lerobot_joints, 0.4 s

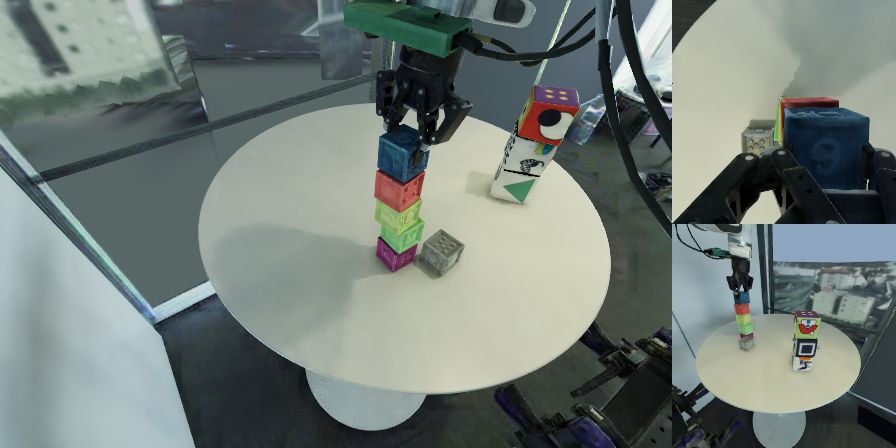R joints 5 11 5 -110 13 121 89, 588 139 249, -3 20 -98, 99 13 0, 49. Camera 294 433 518, 59 -35 -72, -53 -85 -2
{"j1.pos": 5.3, "j2.pos": 11.0, "j3.pos": 4.5, "j4.pos": -110.0, "j5.pos": 13.2, "j6.pos": 120.6, "j7.pos": 89.1, "grip.pos": 55}

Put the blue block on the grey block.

{"j1.pos": 4.0, "j2.pos": 5.0, "j3.pos": 3.9, "j4.pos": -107.6, "j5.pos": 12.8, "j6.pos": 111.9, "j7.pos": 89.2, "grip.pos": 9}
